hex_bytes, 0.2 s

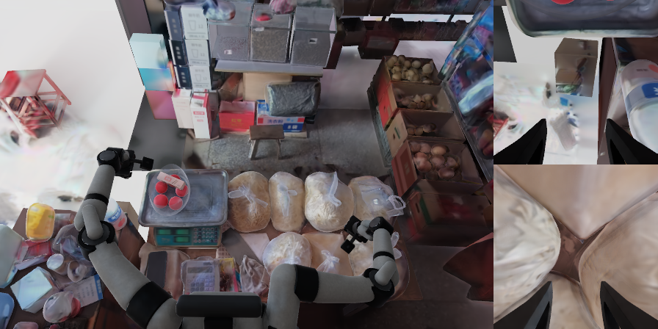R 475 1240 516, -2 96 29, -78 -19 59, 37. L -456 1014 666, -14 98 14, -2 14 -99, 46. Camera 1345, 1 82 57, 100 -2 0

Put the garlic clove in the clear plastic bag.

8087FA82F7DA7FB7F7AE2800800800800800800780
